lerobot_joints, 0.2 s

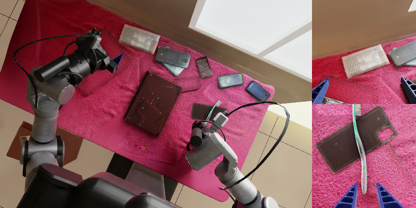R joints -33 -37 47 -122 -26 102 -10, 310 -149 82, 31 -10 -95, -26 -96 1, 29. L joints -3 29 24 -125 47 74 101, 439 324 230, 78 -21 -59, -25 -97 1, 103. Camera 276 60 1075, 4 3 -100, 42 -91 -1
{"right_j1.pos": -33.3, "right_j2.pos": -36.7, "right_j3.pos": 47.1, "right_j4.pos": -122.4, "right_j5.pos": -26.0, "right_j6.pos": 102.2, "right_j7.pos": -10.1, "right_grip.pos": 28, "left_j1.pos": -3.4, "left_j2.pos": 28.6, "left_j3.pos": 23.6, "left_j4.pos": -124.8, "left_j5.pos": 46.9, "left_j6.pos": 74.1, "left_j7.pos": 101.2, "left_grip.pos": 100}

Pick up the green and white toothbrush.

{"right_j1.pos": -31.6, "right_j2.pos": -36.9, "right_j3.pos": 55.1, "right_j4.pos": -123.7, "right_j5.pos": -19.5, "right_j6.pos": 99.3, "right_j7.pos": -3.8, "right_grip.pos": 27, "left_j1.pos": -3.4, "left_j2.pos": 28.6, "left_j3.pos": 23.6, "left_j4.pos": -124.8, "left_j5.pos": 46.9, "left_j6.pos": 74.1, "left_j7.pos": 101.2, "left_grip.pos": 100}
